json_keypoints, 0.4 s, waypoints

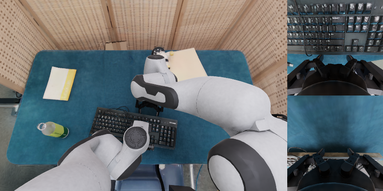R 454 -7 45, -49 3 -87, -10 -99 3, 81. L 282 30 47, -2 0 -100, -10 -99 1, 85. Camera 241 4 854, 36 3 -93, 8 -100 0
{"right": {"points": [513.0, -10.5, 148.9, 458.8, 43.0, 43.4, 448.6, -57.4, 46.0]}, "left": {"points": [285.0, 30.5, 166.5, 276.9, -21.9, 46.8, 287.6, 82.3, 46.2]}}

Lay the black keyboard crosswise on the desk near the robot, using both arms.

{"right": {"points": [459.2, -19.5, 132.1, 393.1, 27.8, 30.4, 395.4, -73.2, 32.1]}, "left": {"points": [293.9, -3.9, 164.5, 294.3, -62.5, 47.4, 292.9, 42.4, 42.0]}}
